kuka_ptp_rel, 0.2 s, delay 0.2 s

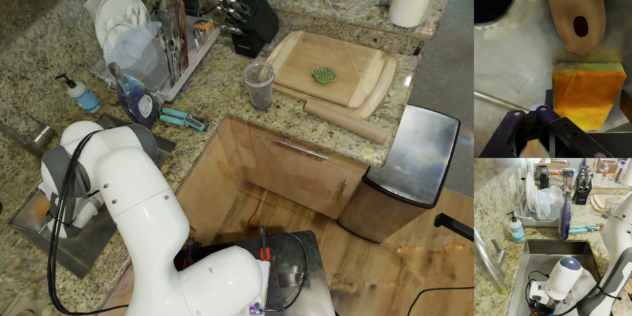R joints 21 63 32 -103 -27 177 -35, 374 600 29, -5 50 -87, -100 -8 1, 71. Camera -30 -154 983, 49 7 -87, -12 -98 -15

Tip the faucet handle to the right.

PTP_REL {A1 -0.08, A2 -0.05, A3 0.01, A4 -0.12, A5 -0.08, A6 0.06, A7 0.05}
GRIP(70.8)
